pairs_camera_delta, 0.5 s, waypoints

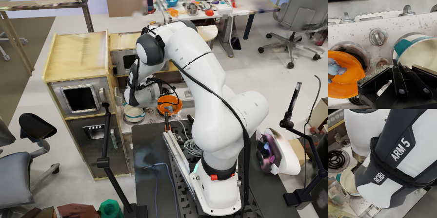R -118 3 1398, -4 59 80, -100 2 -7, 4. Camera 1169, 0 -67 -74

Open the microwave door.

position x=-2 y=-1 z=+3 rotation rx=+0.6 ry=-0.6 rz=+0.9 grip=+32
